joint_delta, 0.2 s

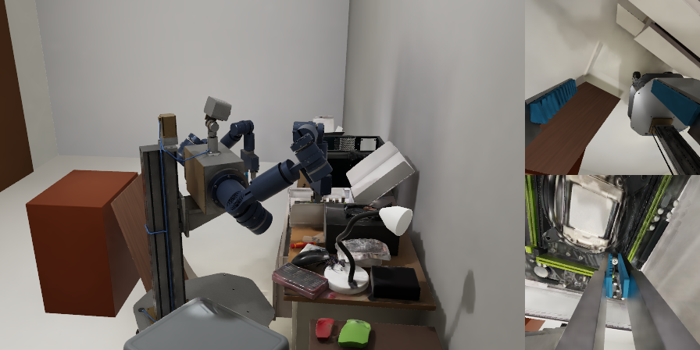R joints 44 58 151 99 126 -84 -116, 376 -341 55, 0 0 -100, -15 -99 0, 7. L joints -136 -54 127 -131 -74 128 -73, 401 428 -107, 1 0 -100, 0 -100 0, 92. Torso joints 378. Base. Camera -485 -1836 817, 37 86 -34, 92 -39 0

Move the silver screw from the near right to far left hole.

R506504502484509486490494 B500500500
